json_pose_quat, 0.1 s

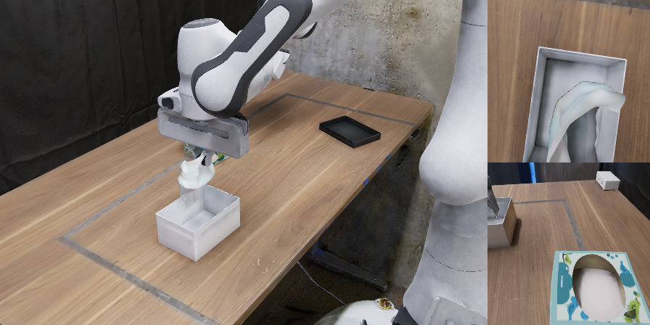R 679 -88 211, 13 73 -67, 98 -18 0, 0. L 509 306 194, 3 0 -100, 100 9 3, 3. Camera -66 1006 701, 49 -72 -50, -83 -56 0
{"right": {"position": [0.679, -0.088, 0.211], "rotation": [0.260, -0.701, -0.585, -0.313], "gripper": 0.000}, "left": {"position": [0.509, 0.306, 0.194], "rotation": [0.010, 0.674, 0.738, 0.012], "gripper": 0.003}}

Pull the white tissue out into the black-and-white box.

{"left": {"position": [0.511, 0.307, 0.168], "rotation": [0.024, 0.674, 0.738, 0.016], "gripper": 0.000}}
